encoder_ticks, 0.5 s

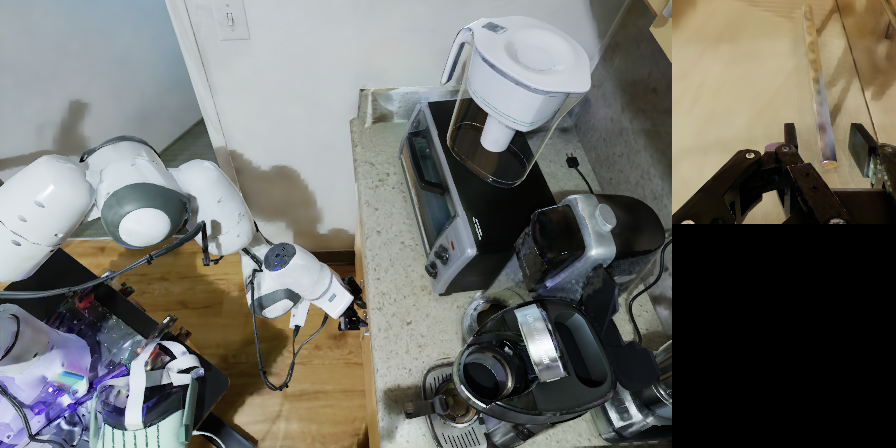R joints -21 63 -17 -109 12 199 22, 500 -455 -184, 26 -48 -84, 88 48 0, 44. Camera 96 -637 937, 45 29 -84, 55 -84 0
1809,2763,1854,805,2185,4316,2304,44

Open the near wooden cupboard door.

1814,2774,1848,823,2189,4300,2308,0
